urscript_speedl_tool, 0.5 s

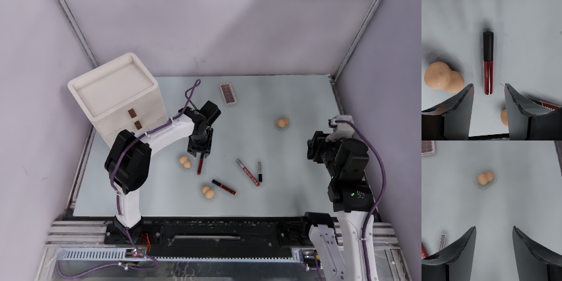R 323 706 413, 0 34 94, 100 1 -1, 43. L -61 884 469, 4 98 21, 99 -1 -14, 35. Camera 949, -2 86 51, 100 2 0

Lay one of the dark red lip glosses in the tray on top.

speedl(in_tool([0.000, -0.001, 0.000, 0.00, 0.00, 0.00]), a=5) # right
rq_move(129) # right
speedl(in_tool([0.001, 0.000, 0.000, -0.02, -0.01, 0.00]), a=5) # left
rq_move(151) # left
